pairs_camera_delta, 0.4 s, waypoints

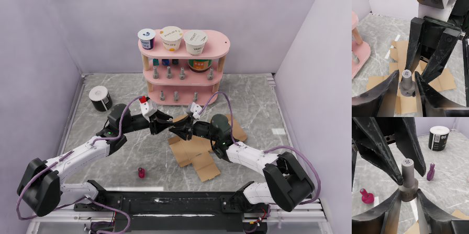R -12 38 862, -96 -26 14, 29 -79 53, 25. L -22 11 827, 96 -23 17, 28 79 -54, 26. Camera 966, 0 -54 -84

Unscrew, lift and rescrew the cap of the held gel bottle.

R: position x=+0 y=+0 z=-1 rotation rx=+0.1 ry=-0.1 rz=+0.0 grip=-25 | L: position x=+0 y=+0 z=+0 rotation rx=-0.1 ry=-0.1 rz=+0.0 grip=-26
